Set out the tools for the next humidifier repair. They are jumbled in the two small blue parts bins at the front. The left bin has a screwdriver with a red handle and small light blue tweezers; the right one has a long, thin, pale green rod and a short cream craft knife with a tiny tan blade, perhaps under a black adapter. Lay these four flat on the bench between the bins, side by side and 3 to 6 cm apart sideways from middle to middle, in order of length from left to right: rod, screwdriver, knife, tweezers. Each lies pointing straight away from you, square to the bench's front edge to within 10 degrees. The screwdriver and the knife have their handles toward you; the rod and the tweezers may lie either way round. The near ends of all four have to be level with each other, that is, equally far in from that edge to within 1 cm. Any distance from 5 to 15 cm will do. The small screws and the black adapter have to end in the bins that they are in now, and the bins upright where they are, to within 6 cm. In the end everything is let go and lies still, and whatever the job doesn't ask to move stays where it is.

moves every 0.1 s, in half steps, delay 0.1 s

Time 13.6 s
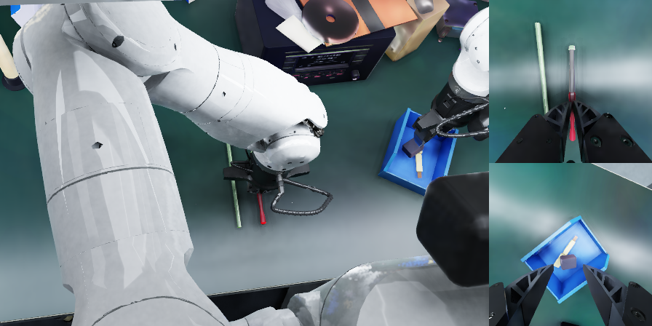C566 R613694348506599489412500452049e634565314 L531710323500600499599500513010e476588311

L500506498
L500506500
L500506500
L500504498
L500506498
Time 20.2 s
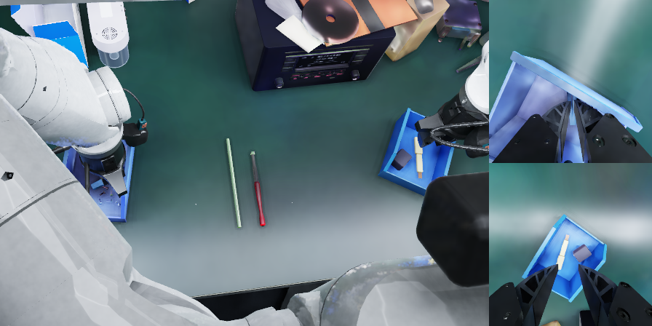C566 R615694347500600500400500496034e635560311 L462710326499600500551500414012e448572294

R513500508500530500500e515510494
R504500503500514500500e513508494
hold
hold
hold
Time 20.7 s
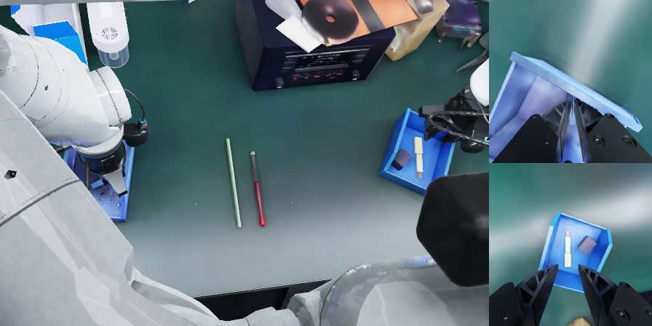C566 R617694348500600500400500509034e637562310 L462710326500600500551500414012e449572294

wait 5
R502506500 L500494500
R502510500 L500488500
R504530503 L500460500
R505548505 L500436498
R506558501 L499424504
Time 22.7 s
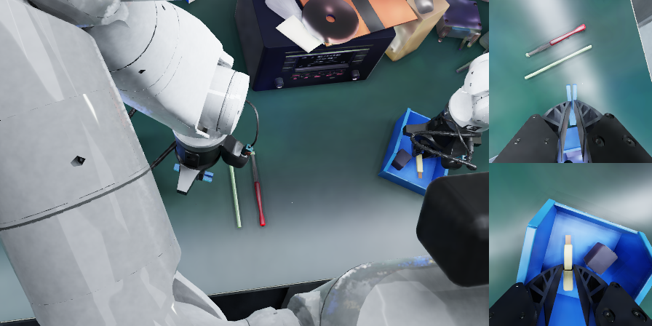C566 R617711348500600499400500510012e634575316 L508692323500600501458500409012e474557302

R499500504500500500489 L641502483500584502490e590520531
R500500502500500500489 L645514481498582500490
R500500502500500500489 L643522483498582500490
L631542483500576500490
L622558486500570500490
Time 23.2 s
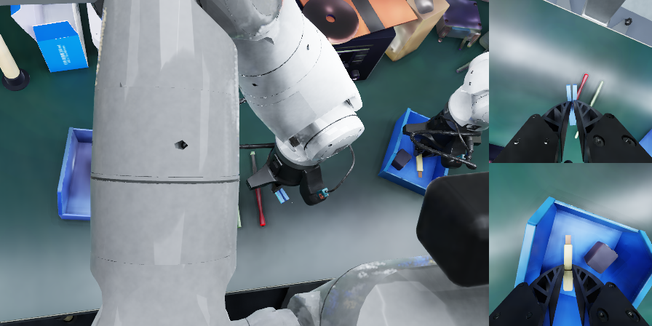C566 R617711348500600500400500510012e634575317 L540695320500600501410500456012e497562309

L586562484498548502490e563574512
L553558488500528500490e531570511
L524540488498510500490
L508524491
L500510498
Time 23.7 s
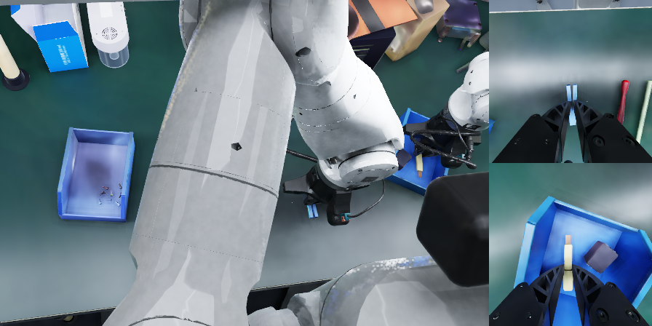C566 R617711348500600500400500510013e634575317 L556707318500600501401500486012e511575311

L498504498
hold
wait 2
L496504497500502500490
L494508497500504500490
L492512497
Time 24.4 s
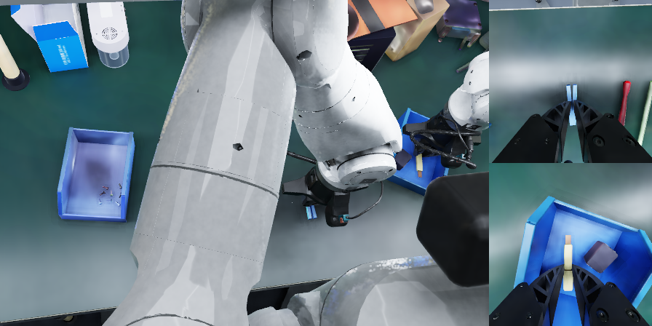C566 R617711348500600500400500510013e634575317 L555708318499600501401499487012e511576311

L495512495
L498512498e491516505
R500492500 L500508500e489512504
R500486500
R502460498 L502500500498500498516
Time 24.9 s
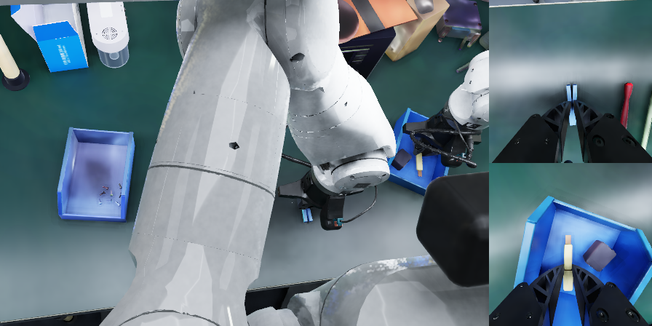C566 R617710349500600500400500510013e634573316 L554711317499600501401499488012e510579311

R503436494 L502498502500500498516
R500428498 L502498502500500500512
R497432495500504500490
R478456488500528500490 L500486500
R461480481500548500490 L500472500
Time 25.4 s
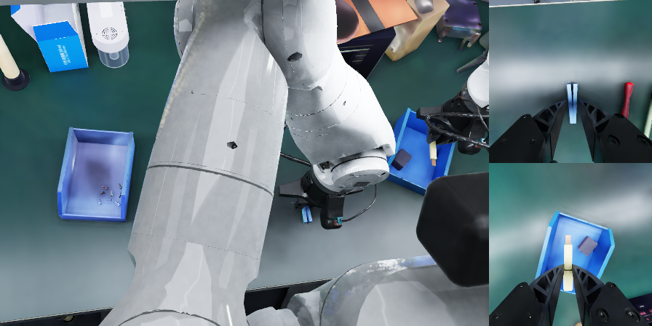C566 R615694348500600500402500520013e637564311 L554710317500600500401500489027e508576311

R435494467500568500490e506508499 L486438502
R417496462500586500490e508520503 L471412501
R407500452497590504490 L431400501502500500540
R408500456498590502490 L397400499502500500540e391406472
R408500454498592502490 L373426497502498498540e376424465
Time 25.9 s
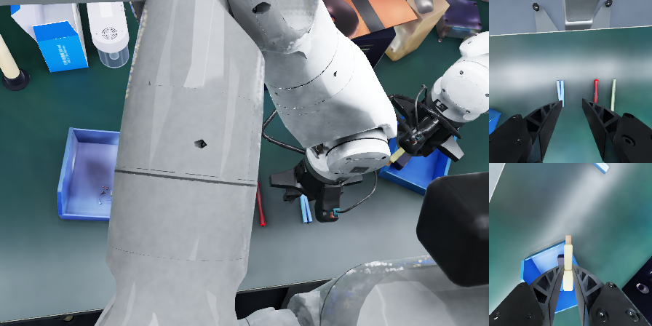C566 R596693339501600500446500584013e638569312 L541690315499600500401499490061e497561307

R408500456499592504490 L365452494502496498528
R408500456499592504490 L356478488500498500515
R406498458500592502490 L358490489500498500505
R406498456497592504490 L358496487e393484448
R404498454498600502490 L360496487e392490440
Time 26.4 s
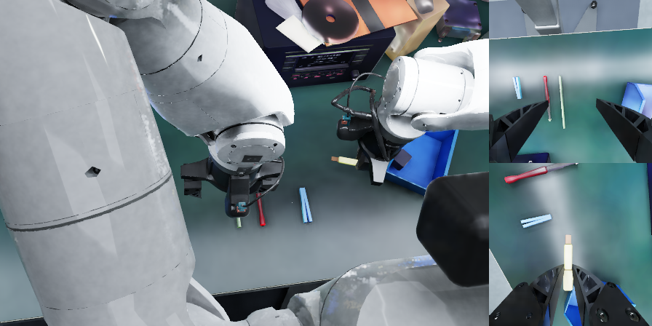C566 R574693331499600501524499597013e636584316 L506685312500600500400500491089e470549296

R399504447496616497490e419518547 L361498483
R393508436495634495490e397516556 L361498485
R398530430492646489490e384536554 L374496487
R407552424489652482490e381566545 L388496492e436500433
R433570428487622482490e398582530 L428496496e455504452
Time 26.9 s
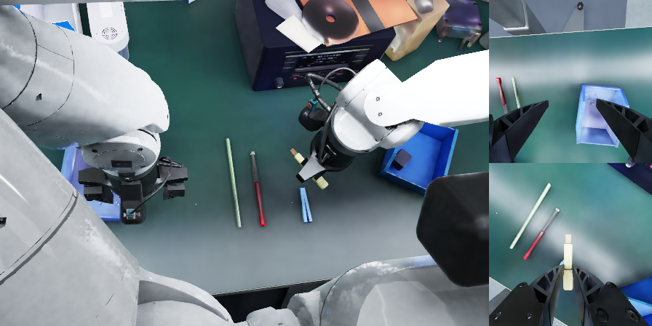C566 R553695325492600504580504560013e626591322 L475684308500600500400500490089e453547283

R449576439488586486490e423586512 L464498500
R473554467495534495490 L486498500
R491528492498508500490 L494500501
R498512502
R500504502
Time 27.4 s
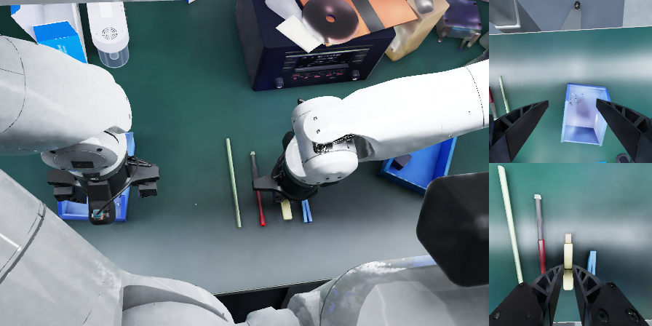C566 R544708316500600500599500513013e613604325 L468684308500600500401500489089e447547277

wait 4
R500502498
R501504496
R499508494
R500512490
R499512494
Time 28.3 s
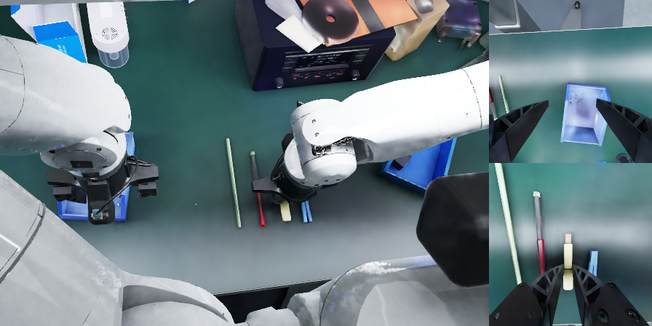C566 R544710315500600500599500513013e612606324 L468684308500600500401500489089e447547277

R500512498
R500508500e505514495
R500504498e507512495
R500500500500502500519
R502500502500502500519
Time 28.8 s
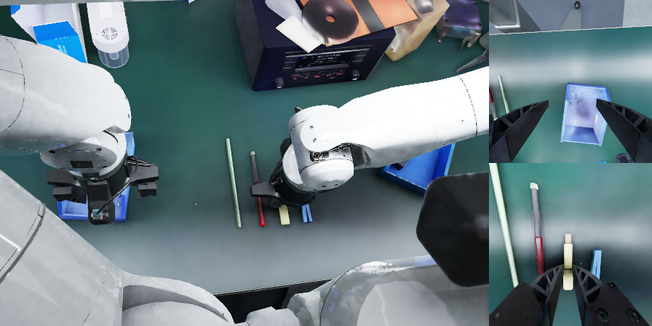C566 R544711315500600500599500514014e612608324 L468684308500600500401500489089e447547277

R502500502500500500513
hold
R500484502
R500472502
R512438502
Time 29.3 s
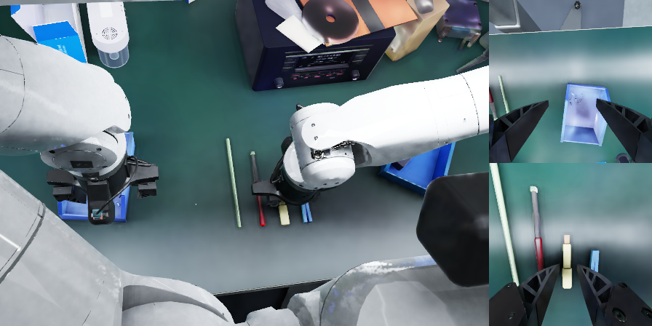C566 R544709315500600500599500513030e616605323 L468684308500600500401500489089e447547277

R528412505
R564402517502500502540
R598404522500500502540e621442455
R611430525500502500540e622456439
R606456524500502500527
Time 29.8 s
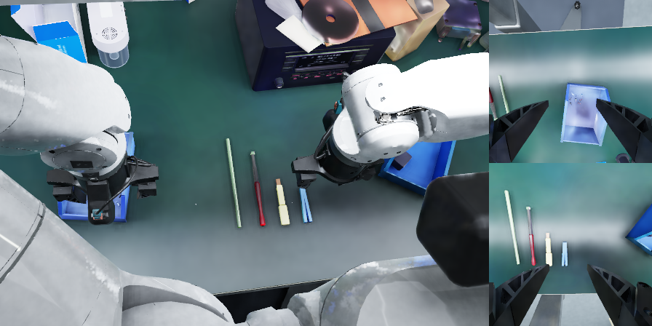C566 R563687320500600500599500514076e633594318 L468684308500600500401500489089e447547277

R577480515500502500514
R543494509
R516500499
R504500499
hold
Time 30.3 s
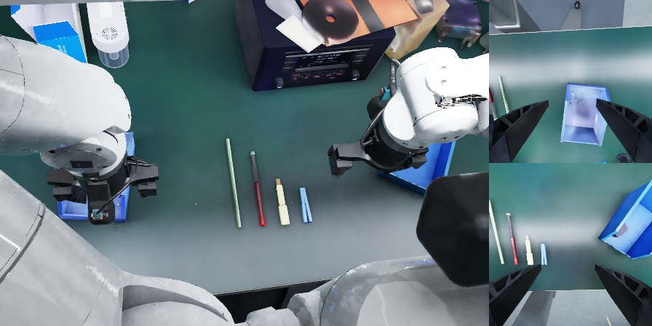C566 R574684322500600500599500513089e646590309 L468684308500600500401500489089e447547277

hold
hold
hold
hold
hold
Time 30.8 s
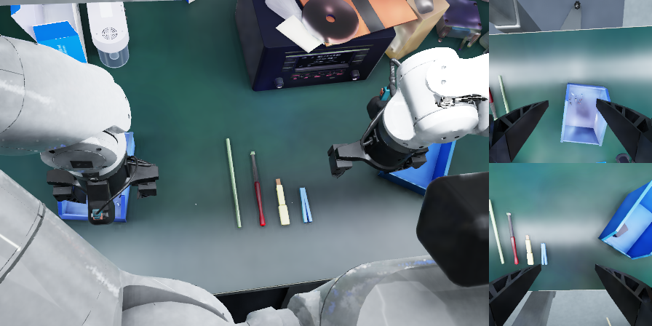C566 R574684322500600500599500513089e646590309 L468684308500600500401500489089e447547277

hold
hold
hold
hold
hold
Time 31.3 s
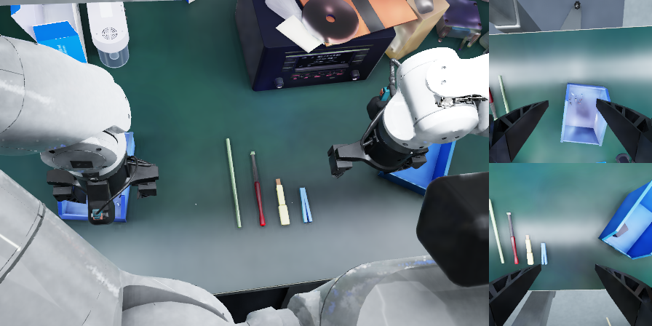C566 R574684322500600500599500513089e646590309 L468684308500600500401500489089e447547277

hold
hold
hold
hold
hold
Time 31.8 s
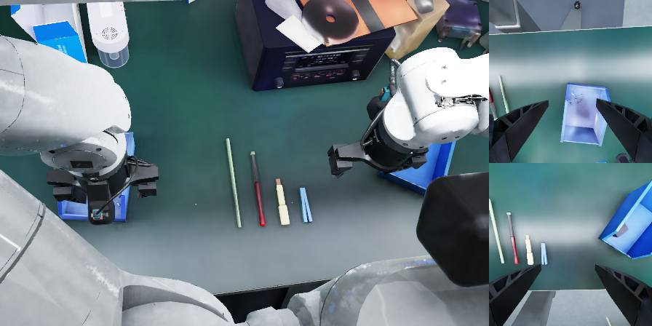C566 R574684322500600500599500513089e646590309 L468684308500600500401500489089e447547277

done
